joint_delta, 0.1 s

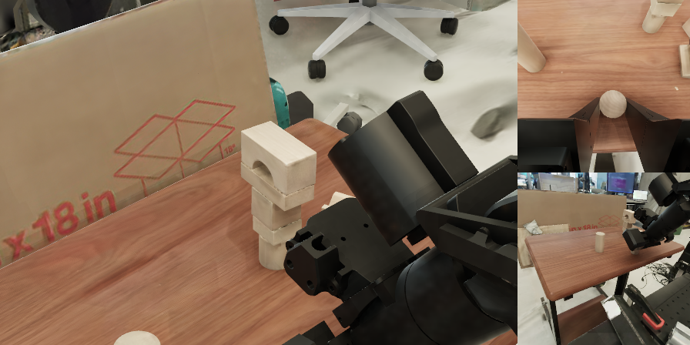R joints 0 99 46 -2 0 0, 394 2 23, 58 0 -82, 0 -100 0, 26. Camera 112 319 457, 63 -56 -54, -66 -75 0

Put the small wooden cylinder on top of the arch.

R499489509479500499495
